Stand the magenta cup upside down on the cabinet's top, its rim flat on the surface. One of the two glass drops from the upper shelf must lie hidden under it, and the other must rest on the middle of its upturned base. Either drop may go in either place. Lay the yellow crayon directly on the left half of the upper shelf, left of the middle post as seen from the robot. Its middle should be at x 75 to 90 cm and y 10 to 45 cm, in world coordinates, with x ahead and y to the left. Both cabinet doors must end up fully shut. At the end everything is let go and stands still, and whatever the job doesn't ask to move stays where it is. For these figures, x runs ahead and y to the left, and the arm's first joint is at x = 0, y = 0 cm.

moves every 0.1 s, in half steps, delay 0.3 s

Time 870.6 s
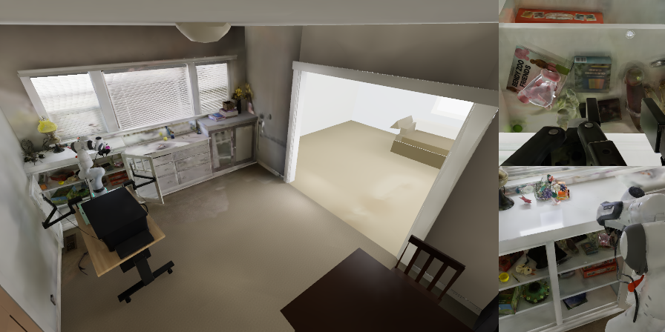C531 R006889942479593531417500444035e046784818

R441690499494520499500
R433686507498518500500
R425682516502516502500
R412672544511510507500
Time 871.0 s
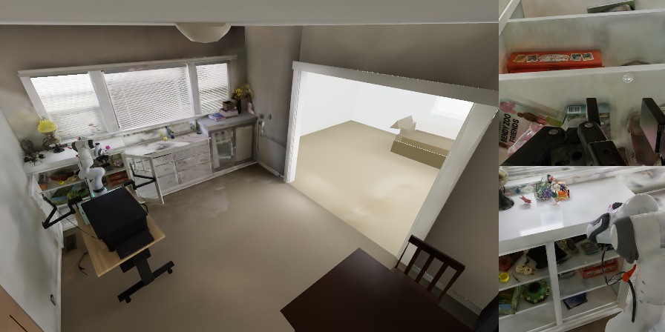C531 R000916939486596526413500452035e038789832

R402664568518506512500
R399644594525500516500
R399628608529498519500
R411604609527498518500
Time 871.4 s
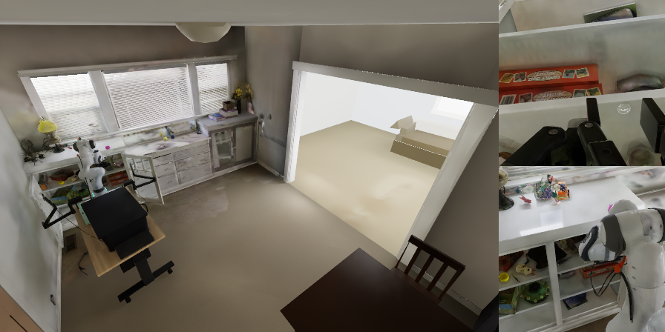C531 R000939940486594530411501454035e028800848

R425586604525498518500
R444564586519498515500
R458548568515498514500
R475532548510498510500
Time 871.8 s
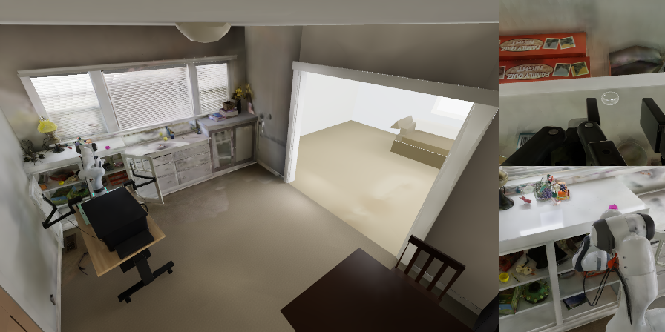C531 R000954952479589541412502452035e021816862

R485520531506500508500
R493514521503502505500
R495510513
R496510509
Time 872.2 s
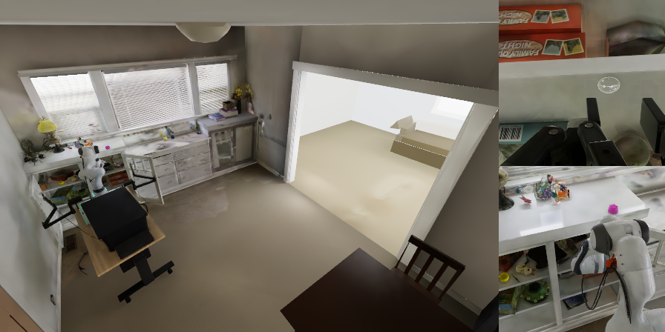C531 R000959959475585546413501451035e019825868

R498512508
R499512506
R501510504
R501504504
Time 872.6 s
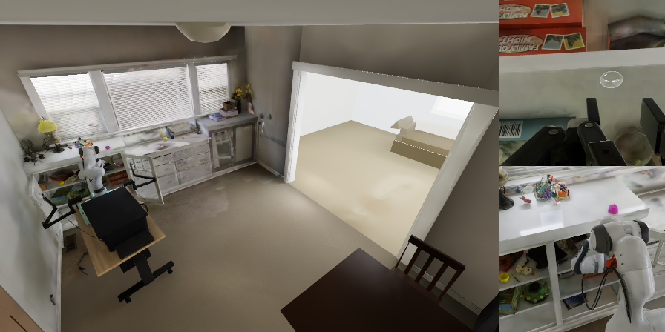C531 R000959960475585547413501451035e019826869

hold
hold
hold
hold
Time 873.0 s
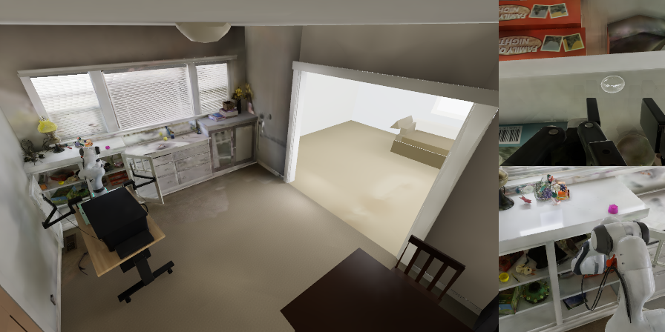C531 R000961961474584547413500451035e020827870

R501498496
R503498497
R503498497
hold
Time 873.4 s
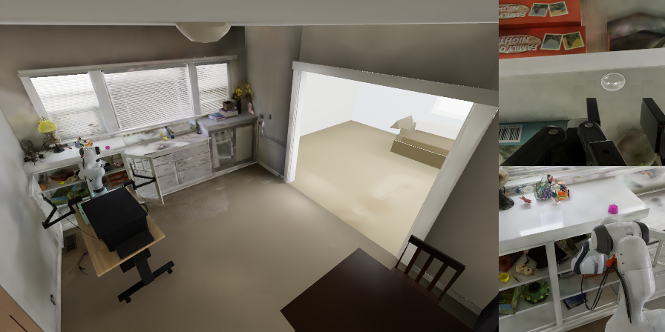C531 R000960961474584547413500452035e020828870

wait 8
R496510507
R492522519
R489532522
R488542526
R488546524
R489544520
R490538518
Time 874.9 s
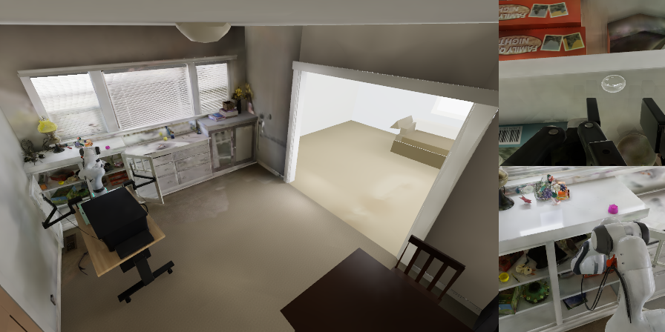C531 R000961962474584547412500452035e020829871

R490530518
R490524518
R490522516
R490520516
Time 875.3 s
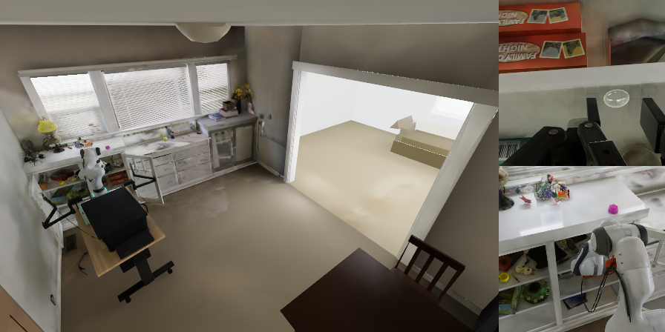C531 R000965962474585547412500452035e019832872

R493518515
R493516515
R493516515
R493516515
